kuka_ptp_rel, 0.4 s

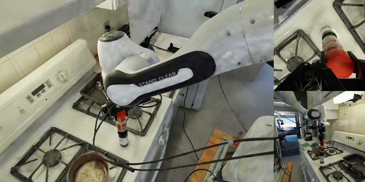R joints 0 -11 10 -136 2 125 36, 462 87 210, -1 1 -100, 45 89 0, 44. Camera 155 390 777, 42 -57 -71, -80 -60 0

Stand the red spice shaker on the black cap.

PTP_REL {A1 -0.07, A2 0.81, A3 0.37, A4 -0.96, A5 -0.43, A6 1.93, A7 0.70}
GRIP(4.5)
